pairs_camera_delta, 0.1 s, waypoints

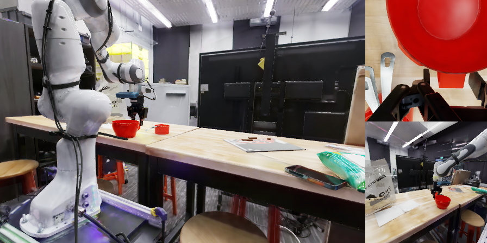R -255 12 1066, -2 99 14, -85 -9 51, 56. Camera 227, 3 -99 -14

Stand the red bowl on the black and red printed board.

position x=+0 y=-1 z=+0 grip=-40
